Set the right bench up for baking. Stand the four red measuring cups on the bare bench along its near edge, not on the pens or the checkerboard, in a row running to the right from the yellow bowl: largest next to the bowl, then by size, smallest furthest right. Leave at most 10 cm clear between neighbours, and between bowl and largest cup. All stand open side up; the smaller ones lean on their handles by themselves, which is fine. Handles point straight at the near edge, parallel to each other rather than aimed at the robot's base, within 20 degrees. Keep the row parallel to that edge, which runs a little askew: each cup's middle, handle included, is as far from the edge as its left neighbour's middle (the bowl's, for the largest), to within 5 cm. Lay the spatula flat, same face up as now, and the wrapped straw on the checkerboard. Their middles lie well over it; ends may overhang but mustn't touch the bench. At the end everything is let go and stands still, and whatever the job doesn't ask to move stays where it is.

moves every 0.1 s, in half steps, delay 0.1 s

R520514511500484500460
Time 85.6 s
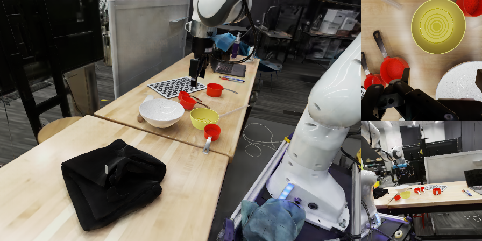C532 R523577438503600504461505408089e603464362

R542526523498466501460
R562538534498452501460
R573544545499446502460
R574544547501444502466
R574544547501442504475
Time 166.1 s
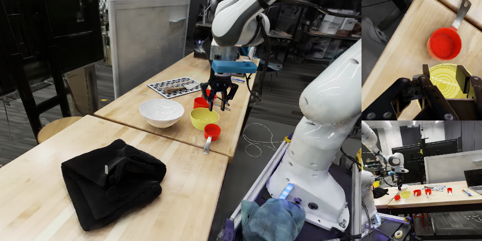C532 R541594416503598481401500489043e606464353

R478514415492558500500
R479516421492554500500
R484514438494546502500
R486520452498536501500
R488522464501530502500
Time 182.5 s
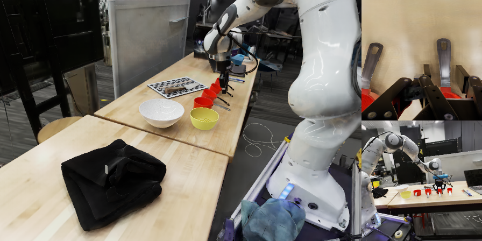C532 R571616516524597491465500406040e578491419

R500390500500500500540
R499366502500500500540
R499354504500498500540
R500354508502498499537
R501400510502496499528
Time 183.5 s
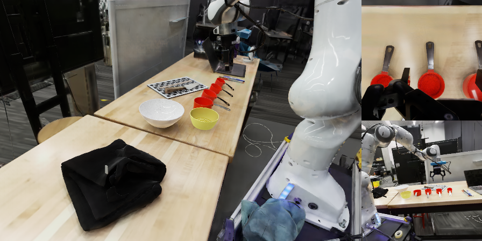C532 R571585514523597491462500407089e581481409

R505508517499494498500
R503506518
R503502518
R501500512
R502498508
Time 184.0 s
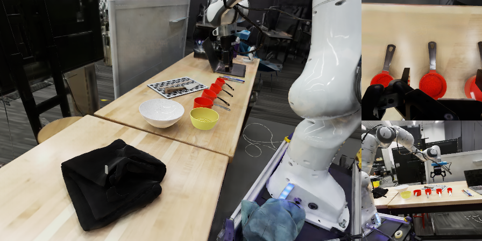C532 R571587516524597491465500406089e581482411

R502496501
R504496499
R503498497
R503498495
R501500496
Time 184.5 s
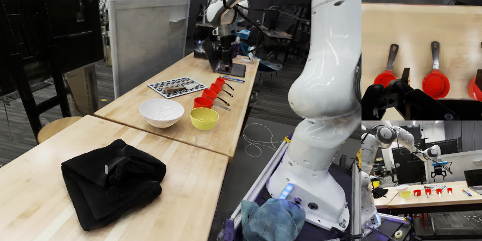C532 R571586517524597491465500406089e581483411

R498500494
R498500494
R499498496
R497498497
R497498497
R497498497
R499498496
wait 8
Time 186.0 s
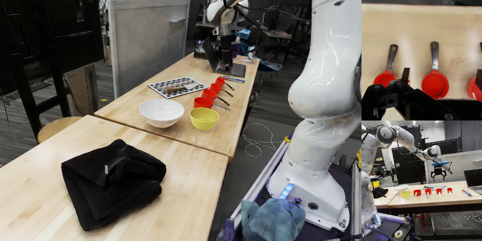C532 R571586516524597491465500406089e581483411

hold
hold
hold
hold
hold
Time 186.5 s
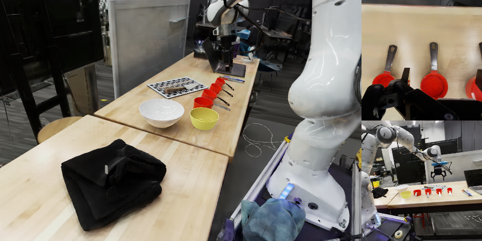C532 R571586516524597491465500406089e581482411

done
